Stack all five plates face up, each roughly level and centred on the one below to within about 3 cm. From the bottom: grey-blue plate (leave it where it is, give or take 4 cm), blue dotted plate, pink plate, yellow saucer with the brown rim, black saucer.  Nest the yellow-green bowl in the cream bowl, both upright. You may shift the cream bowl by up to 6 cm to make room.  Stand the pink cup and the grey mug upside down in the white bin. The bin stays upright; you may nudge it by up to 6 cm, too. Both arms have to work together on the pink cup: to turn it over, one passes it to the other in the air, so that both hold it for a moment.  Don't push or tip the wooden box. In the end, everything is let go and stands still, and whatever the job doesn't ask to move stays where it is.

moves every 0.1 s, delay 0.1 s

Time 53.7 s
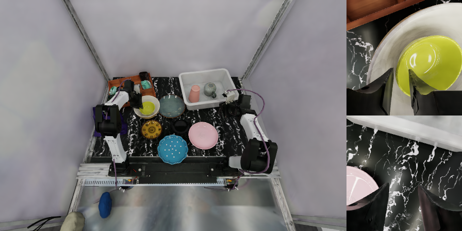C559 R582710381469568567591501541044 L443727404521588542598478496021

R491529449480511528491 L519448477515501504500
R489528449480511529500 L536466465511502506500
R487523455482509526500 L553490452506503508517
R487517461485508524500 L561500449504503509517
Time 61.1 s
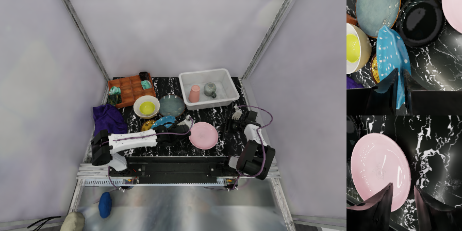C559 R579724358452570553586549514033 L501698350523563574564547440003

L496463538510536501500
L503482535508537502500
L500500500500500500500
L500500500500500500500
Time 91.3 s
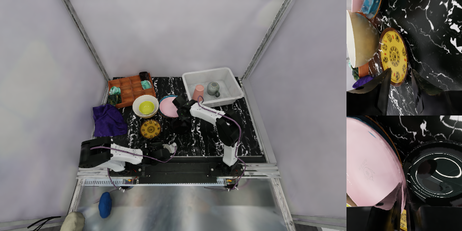C559 R514725383506589546540540417005 L477729343521547585532579448029

R504475540521504496496
R504475540521504496496
R504475540521505496496
R505475538521505497496
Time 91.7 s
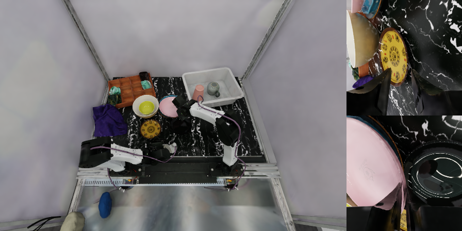C559 R514725384505589546541540418005 L477729343521548585532579448029

R506478536520506497496
R507481531518506496496
R507483526515506497496
R507486520513505497496
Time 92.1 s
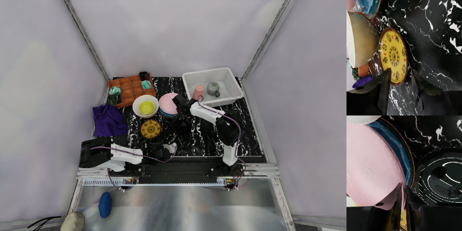C559 R513722389505585553540547421005 L477729343521548585531579448029

R506489515510505497496
R506492511507504497496
R507494506505503497496
R505497502502502498496
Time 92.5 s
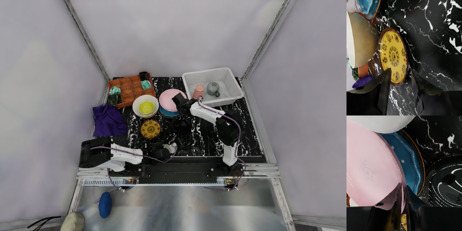C559 R514720393508580559539552424005 L477729342521548585531579448029

R503498501
R502498499
hold
hold
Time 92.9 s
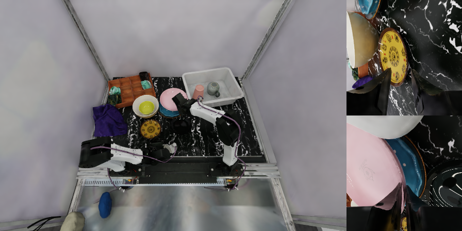C559 R515719394510579561539553425005 L477729342521548585531579448029

hold
hold
hold
hold
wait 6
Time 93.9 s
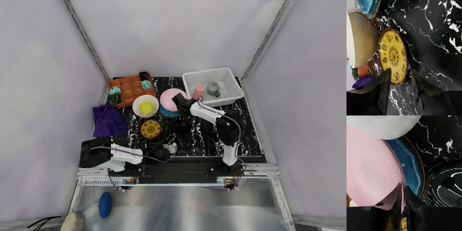C559 R515720393510579560539552424005 L477729342521548585531579448029

hold
hold
hold
hold
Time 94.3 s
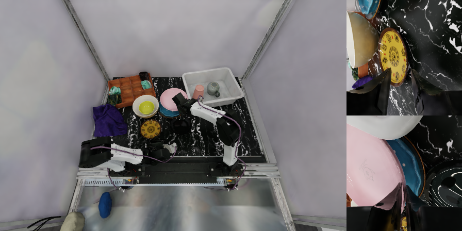C559 R515719393510579560539553425005 L477729342521548585531579448029

hold
L501506505499497502500
L501512510498494505500
L500517516498491506500
L500518520498489505500
R496509500499499499496 L499514519499489503500
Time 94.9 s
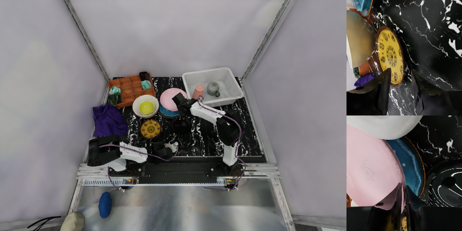C559 R515719393510579560539553425005 L476734345513551585527581447029

R493518501497499497496 L499511517499490502500
R492526500496499496496 L497507516499491501500
R490534500494498494496 L494506516500491500500
R496541494491498493496 L493505513500492500500
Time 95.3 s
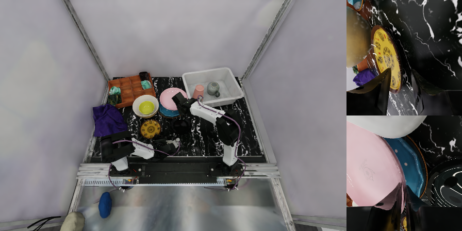C559 R514719394510579560539553424005 L475738350502553585527581449029

R501543489490497491496 L494504511500493500500
R504537485490497492496 L495504506499496500500
R505531485491497492496 L495504502499497500500
R504528486492497493514 L495504500499498500471
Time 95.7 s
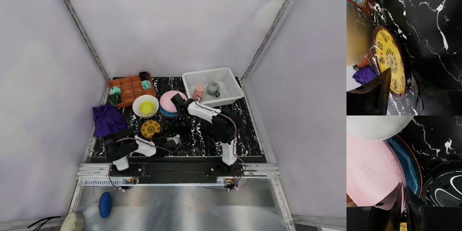C559 R514725394512582557540548422005 L475738354498552585530582451029

R504527487493497493511 L496505499498499500471
R503527488493497493510 L496504500499499500481
R504527488493497493500 L496503500
R504527488493497493500 L496503500
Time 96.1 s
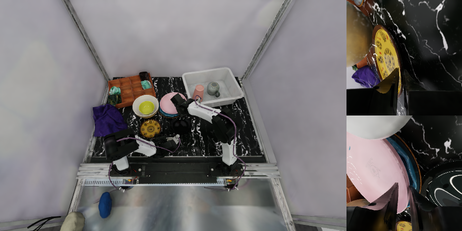C559 R514725394512582556540548422016 L474739354497552585530582451004

R504527487493497493500 L496503500
R504526488493497493500 L496503499
R504524488493498494500 L496503499
R505518490495498495500 L497503498
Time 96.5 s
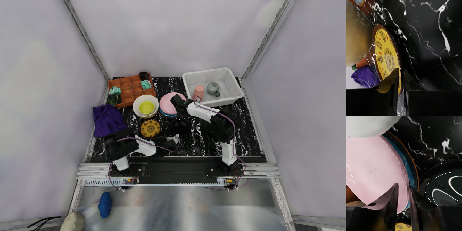C559 R514728393513582555542546421016 L474738354497552585531581451004

R506512490495498495500 L497503498
R507511491495499495500 L497503498
R507510491495499496500 L497502498
R507510491496499496500 L497502498
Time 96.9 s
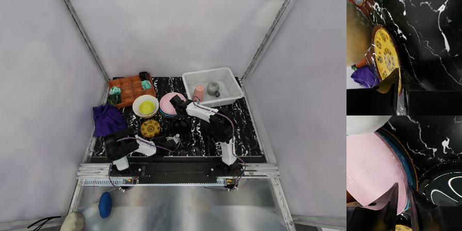C559 R514729393513583555542545421016 L474739354497552585532581451004

R505509492496499496500 L497502499
R506509492496499496500 L497501499
R506509493496499497500 L498501499
R505509493496499497500 L498501499
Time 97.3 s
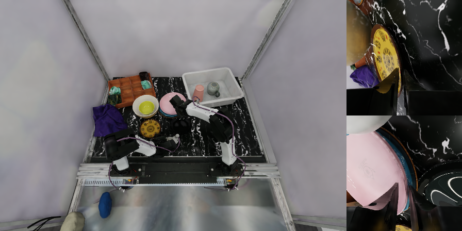C559 R514729393513582555543545422015 L474739354497552585532581451004

R505509493496499497500
R505508493496500497500
R505508493496500497500
R505508493496500497500
R504499494499500499500
R503489496501500502500
R508478491503499503500
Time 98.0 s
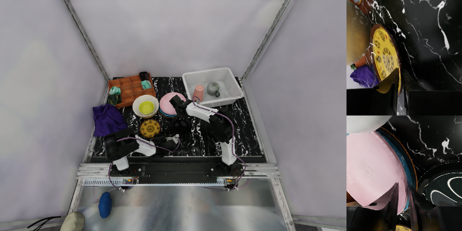C559 R514729393514582555543545422015 L474739354497552585531581451004

R511467487505498505500
R522463482508491508515 L501496497500501499496
R528457484513485512514 L501493493501503497496
R537461484516478515511 L504483485502507492496
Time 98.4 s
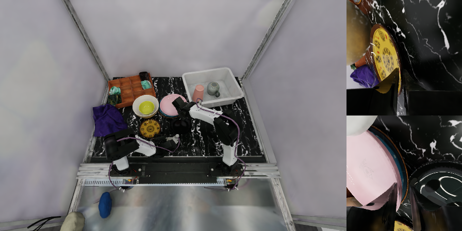C559 R518726387510582557546547425025 L473739353497553585531581451004

R541463489519473516500 L506473478504511488496
R539474491520470516500 L519461478505516486496
R529478493523467518500 L531451483507518485496
R510478500529464523500 L542445495508519489496
